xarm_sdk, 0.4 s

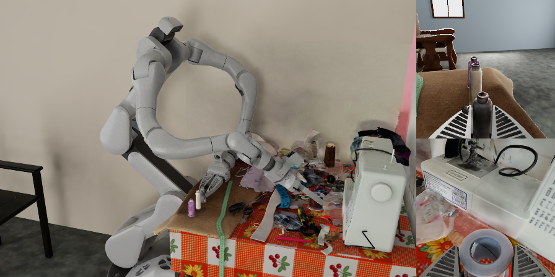R 684 -183 102, 70 34 -63, 53 -84 14, 66. L 231 -184 52, -18 -93 -31, -98 19 0, 23. Base. Camera 736 -1659 865, -29 89 -34, 95 31 0
right.set_servo_cartesian([683.6, -183.2, 102.4, 167.2, -50.0, 42.1])
right.set_gripper_position(470)
left.set_servo_cartesian([230.9, -183.7, 52.3, -179.8, -71.8, -101.2])
left.set_gripper_position(161)
base.move(0.0, 0.0, 0.0)

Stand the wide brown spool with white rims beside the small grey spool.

right.set_servo_cartesian([683.8, -183.1, 102.4, 167.0, -50.0, 42.2])
right.set_gripper_position(440)
left.set_servo_cartesian([231.0, -182.4, 49.2, -180.0, -71.5, -101.1])
left.set_gripper_position(339)
base.move(-0.1, 0.0, 0.0)
